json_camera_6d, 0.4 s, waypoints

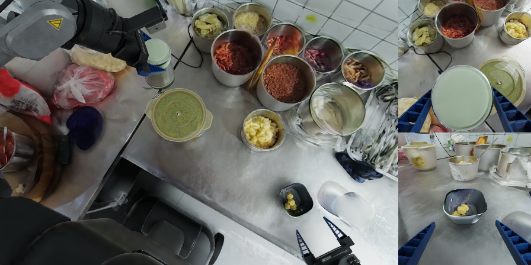R 377 316 717, -36 -76 54, 92 -38 9, 100. L -119 -212 598, 51 -3 86, 34 92 -17, 85. Camera 839, 0 -23 -97
{"right": {"position": [0.377, 0.316, 0.717], "rotation": [-0.141, -0.529, -0.837, 0.920, -0.381, 0.086], "gripper": 0.100}, "left": {"position": [-0.119, -0.212, 0.598], "rotation": [0.788, -0.383, -0.482, 0.342, 0.923, -0.175], "gripper": 0.085}}

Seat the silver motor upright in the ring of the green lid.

{"right": {"position": [0.377, 0.316, 0.717], "rotation": [-0.142, -0.529, -0.836, 0.920, -0.382, 0.086], "gripper": 0.101}, "left": {"position": [-0.069, -0.123, 0.593], "rotation": [0.824, -0.376, -0.425, 0.309, 0.925, -0.219], "gripper": 0.045}}
